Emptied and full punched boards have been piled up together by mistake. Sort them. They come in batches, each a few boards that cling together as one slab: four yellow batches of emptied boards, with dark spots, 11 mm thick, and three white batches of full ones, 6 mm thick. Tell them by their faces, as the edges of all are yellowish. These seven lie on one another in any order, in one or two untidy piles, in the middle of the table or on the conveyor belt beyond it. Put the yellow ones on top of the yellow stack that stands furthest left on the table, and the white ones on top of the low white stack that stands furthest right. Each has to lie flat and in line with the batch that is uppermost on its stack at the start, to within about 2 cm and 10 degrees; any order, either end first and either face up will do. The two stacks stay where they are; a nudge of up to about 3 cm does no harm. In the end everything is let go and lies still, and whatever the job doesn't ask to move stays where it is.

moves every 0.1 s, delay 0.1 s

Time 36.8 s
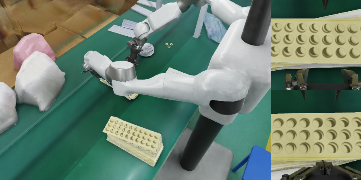C550 R489739489471592473430499571000e584614513 L466737467527592529573500431063e491633379

R500503505 L499503503500501499500
R499503505 L499503503
R500502503 L499502502
hold
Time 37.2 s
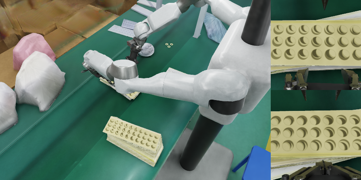C550 R489740491471592473430499572000e583614513 L466737468528592529572500431063e492634382

hold
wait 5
R499503500500501499500 L499503500
R499506500 L498506500
R498512497 L501513502
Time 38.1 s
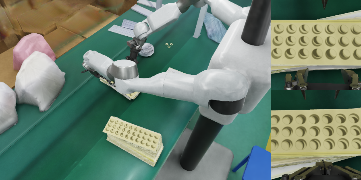C550 R489741491471592473431499572000e583615513 L466738468528591529572500431063e493635383

R497517495 L502517503
R497515495 L502516502
R497510496 L499511500
R496505497 L499506500
